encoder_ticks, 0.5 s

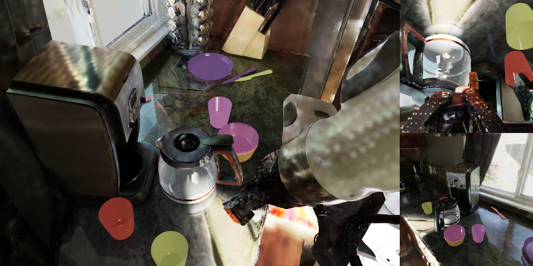R joints 75 -33 -18 -145 -45 113 97, 333 269 262, 47 -17 -87, 34 94 1, 42. Camera 279 547 684, 29 -65 -70, -91 -41 0
2900,1671,1844,394,1537,3334,3155,42

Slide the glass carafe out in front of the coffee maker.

2899,1675,1846,395,1537,3335,3151,41
